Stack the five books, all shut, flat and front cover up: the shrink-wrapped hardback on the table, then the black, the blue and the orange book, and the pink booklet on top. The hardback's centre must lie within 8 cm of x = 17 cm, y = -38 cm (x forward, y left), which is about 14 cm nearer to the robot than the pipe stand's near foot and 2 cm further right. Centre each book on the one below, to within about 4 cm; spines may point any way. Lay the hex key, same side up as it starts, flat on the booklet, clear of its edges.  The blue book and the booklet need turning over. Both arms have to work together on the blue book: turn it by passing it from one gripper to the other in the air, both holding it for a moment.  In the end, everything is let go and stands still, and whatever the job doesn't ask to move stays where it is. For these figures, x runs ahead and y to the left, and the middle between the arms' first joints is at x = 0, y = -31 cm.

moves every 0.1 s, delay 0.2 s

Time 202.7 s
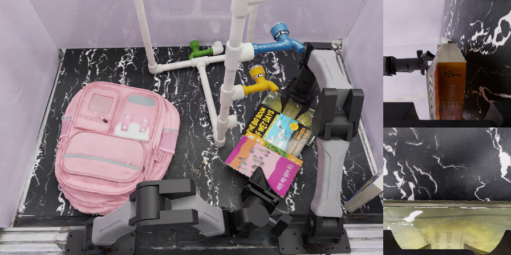C560 R580735397500600491582495443049 L547724343557521579485598485030

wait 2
R506492507501500498500 L501502500
R511485514503500496500 L501504500
R519484524509500491500 L501506499
R525489517510501488500 L501509499
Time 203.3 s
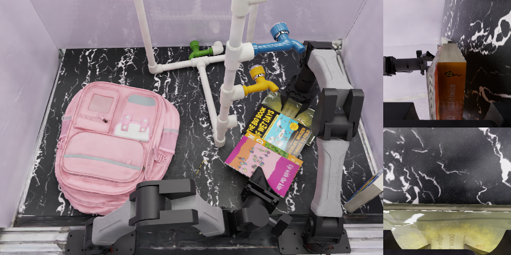C560 R581733405502600501582499443049 L547724343557521579485598485030

R527496507508501486500 L501509500
R528494504509501485500 L500510500
R526487500509500486500 L500510500
R524484500509500486500 L500511500
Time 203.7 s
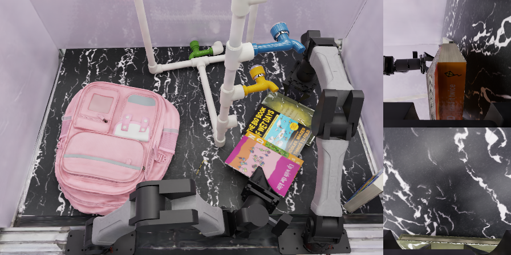C560 R587734415513597519581501441049 L547724343557520579486598485030

R517495491501499492500 L500511500
R512507482492499498500 L500511500
R507514474488499500500 L500511500
R504519468485499501500 L500511500
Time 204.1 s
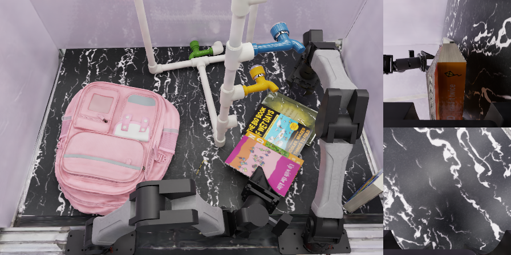C560 R591732422522592533580502440049 L547724343557520580487598485030

R498519461481498503500 L500508500
R492519454477497505500 L500504500
R490518451476497505500
R490515451477497504500 L501498500
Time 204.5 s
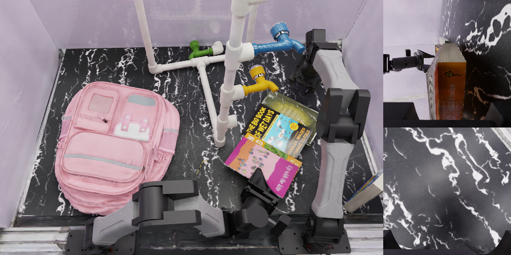C560 R593733422522592533580503440049 L547727343557522579485598485030

R490511453479497504500
R491509454480497504500
R492509455481498503500
R493509456481498503500
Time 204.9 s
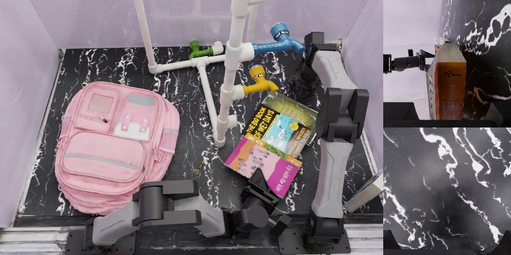C560 R592735420520594529580501440049 L547727343557521580485598485030

R494508457481498503500
R494506459482498502500
R495506460482498502500
R495506460483498502500
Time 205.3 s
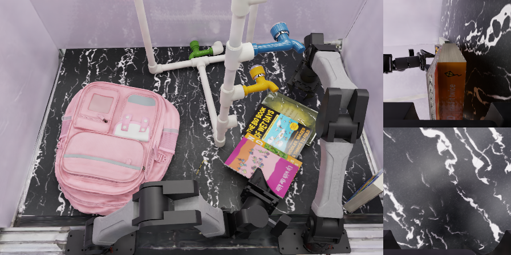C560 R592736419520594527580501440049 L547727343557521580485598485030

R495505462484498502500
R496504466485498502500
R497501471488498501500
R498499478491499501500
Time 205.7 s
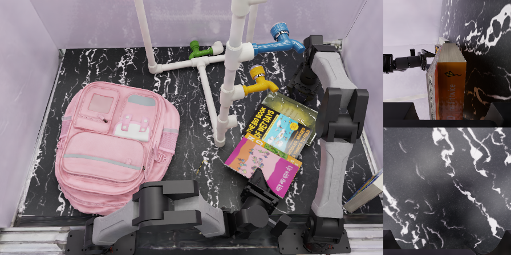C560 R591738414518596521580497441049 L547727343557521580485598485030

R498499482492499501500
R498499482492499501500
R498499484493499501500
R498499484493499501500
R498499484493499501500
R498499485493499501500
R499499487494500500500
